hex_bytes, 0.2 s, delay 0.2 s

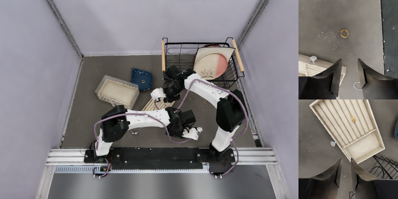R 86 828 448, -43 90 -6, -38 -12 92, 22. L 103 883 285, 25 97 3, -32 11 -94, 37. Camera 946, -3 88 48, 100 3 0

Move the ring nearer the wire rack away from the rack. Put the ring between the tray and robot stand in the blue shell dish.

7587FC76F6F882B95BB0F8277E884B80482E75492A
